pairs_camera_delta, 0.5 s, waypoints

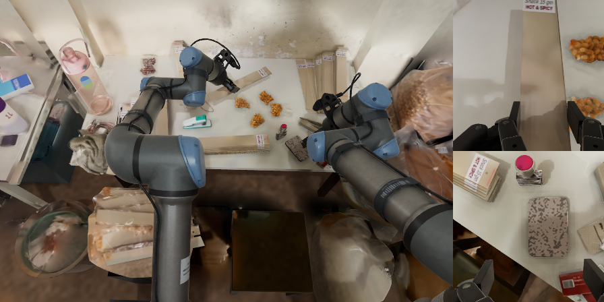R 308 -35 974, -26 34 90, 84 -38 38, 87. L 30 -284 1179, 51 10 85, 55 72 -42, 49. Camera 958, 1 -49 -87

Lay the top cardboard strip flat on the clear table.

R: position x=+0 y=+0 z=+0 grip=+1 | L: position x=+5 y=-35 z=+75 rotation rx=+0.4 ry=-1.2 rz=-2.2 grip=-11
